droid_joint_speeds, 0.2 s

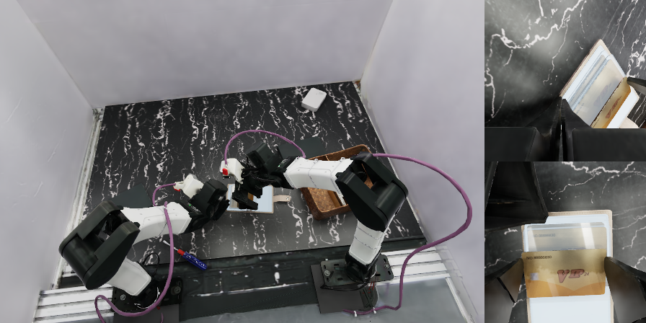R joints 41 101 56 -7 -27 -30, 271 6 42, 12 69 -71, 98 -17 -1, 85. L joints -48 89 34 1 -21 -84, 256 66 18, 63 -18 -75, 49 -66 57, 0. Camera -143 26 891, 54 -4 -84, -10 -99 -2

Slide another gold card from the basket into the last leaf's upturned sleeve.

[0.00, 0.01, -0.01, 0.01, 0.00, 0.00, 0.11, 0.00, 0.00, 0.00, 0.00, 0.00, 0.00, 1.00]
